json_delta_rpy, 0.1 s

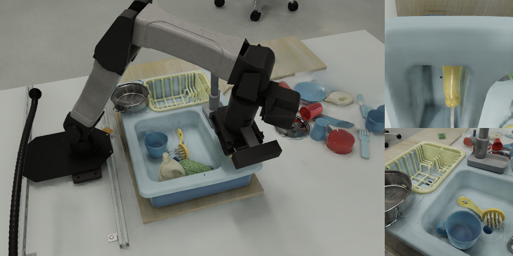R 326 -133 123, 1 28 -96, -100 -5 -3, 32. Camera 81 -704 701, 21 70 -68, 96 -29 0

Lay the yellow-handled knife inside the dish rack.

{"arm": {"position": {"x": -0.3, "y": -0.4, "z": 0.4}}}
